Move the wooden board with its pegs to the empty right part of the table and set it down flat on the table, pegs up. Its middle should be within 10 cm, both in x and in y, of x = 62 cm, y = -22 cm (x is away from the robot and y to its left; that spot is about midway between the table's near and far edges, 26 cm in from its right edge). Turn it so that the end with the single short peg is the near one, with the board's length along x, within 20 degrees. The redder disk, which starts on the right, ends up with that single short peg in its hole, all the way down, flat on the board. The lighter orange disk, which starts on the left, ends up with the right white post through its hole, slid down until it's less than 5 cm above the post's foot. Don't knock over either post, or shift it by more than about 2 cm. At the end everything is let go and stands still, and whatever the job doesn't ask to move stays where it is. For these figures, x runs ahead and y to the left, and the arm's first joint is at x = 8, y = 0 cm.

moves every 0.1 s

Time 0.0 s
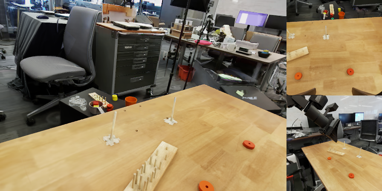C527 R600536344454567559579501561074

R488508497500498500460
R475516494500496500460
R478519493499497499464
R478533491495497496486
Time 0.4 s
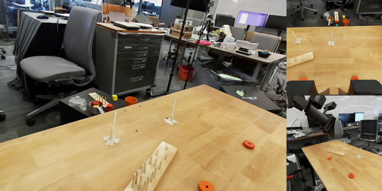C527 R593534343448561560576501565020

R476543491494498495505
R470547489494496495500
R470549487494496494500
R471548488495497494500
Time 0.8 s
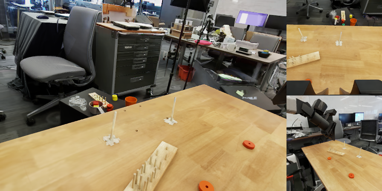C527 R581541341445562556572501570022

R471547488495497494500
R472548487495497494500
R472549487495497494500
R473549487495497494500
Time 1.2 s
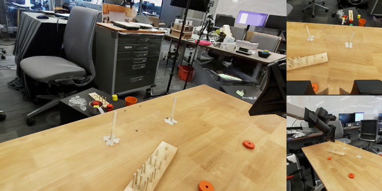C527 R569549339441562552567501574022

R473549486495496494500
R473549486496496494500
R473548486496496494500
R473547486496496494500
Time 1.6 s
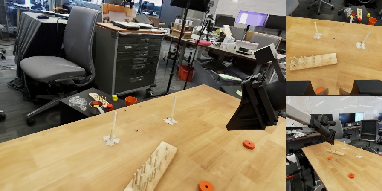C527 R558560336439563548562501579022

R471544487497496494500
R469538489498496495500
R466533490499496497500
R468530491499496498500
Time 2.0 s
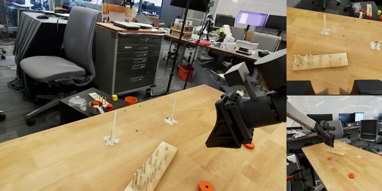C527 R547569332437565543557500582022

R472529491499496498500
R478527492498497497500
R482524493498497497500
R485521493499498497500
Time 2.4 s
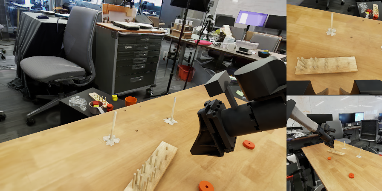C527 R539574331436565541554500584022

R487520493499498498500
R489520493499498497500
R491520494499498497500
R492519495499498497500
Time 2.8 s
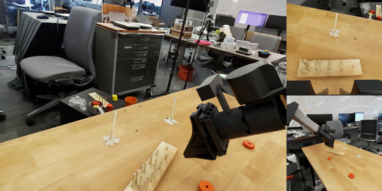C527 R536576330435565540552500585022

R493519494499498497500
R492519494499498497500
R494518494499498497500
R496517494499498497500
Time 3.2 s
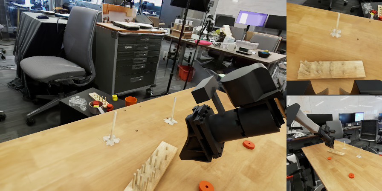C527 R534578330435565539552500586022

R498515495499499497500
R499515495499499497500
R499515495499499497500
R499515495499499497500
R500513496499499497500
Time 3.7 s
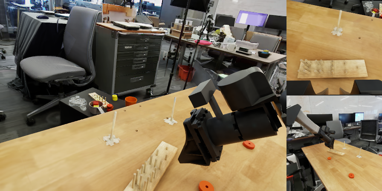C527 R533580329436566538551500586022

R500508498
R500502500
hold
hold
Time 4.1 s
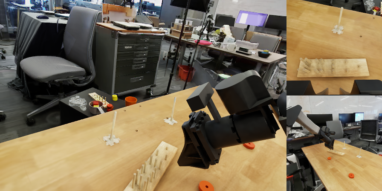C527 R533581329436567538551500586022

hold
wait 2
R491505506
R482510513
R477515516
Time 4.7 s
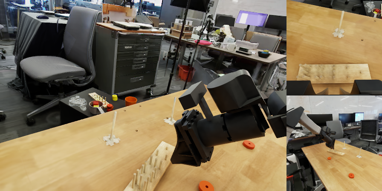C527 R528582331435566538551500586022

R480517515
R485514512
R489512511
R492511509
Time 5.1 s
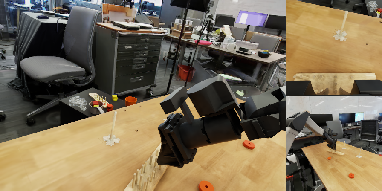C527 R522587334436566538550499586022

R493511508
R497510507
R498509507
R499507507
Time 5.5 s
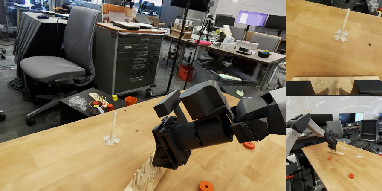C527 R520590335436567538550499586022

R498508508
R498508508
R498509508
R499507508
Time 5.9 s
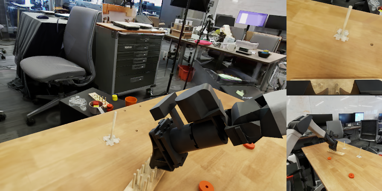C527 R519592335436567538550499586022

R500504507
R501502507
R502502506
R502502506
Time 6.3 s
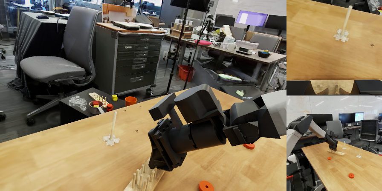C527 R518593336436567538550499586022

R502502505
R501502503
hold
hold
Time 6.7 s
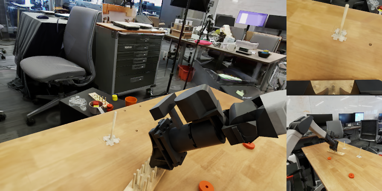C527 R519593337437567538551499586022

hold
hold
R500499500500501500478
R500499500500501500478
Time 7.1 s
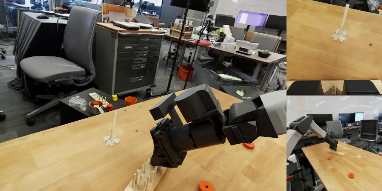C527 R519593337436567538550499586006

R500499500500501500493
hold
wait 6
R502486502
R505474504
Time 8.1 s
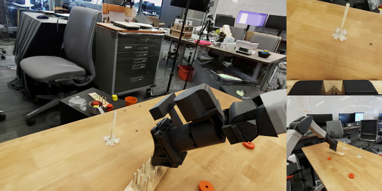C527 R519593337437569537550499586004

R514470511500507501497
R523466520501514503497
R532466529502520504497
R539469532502523504497
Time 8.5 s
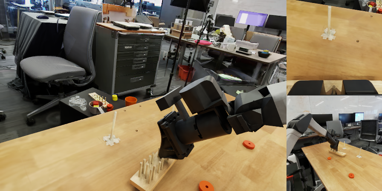C527 R525589342443569544560499580004

R537476527502520503497
R538482524501520502497
R540484523501521502497
R536483521501519503497
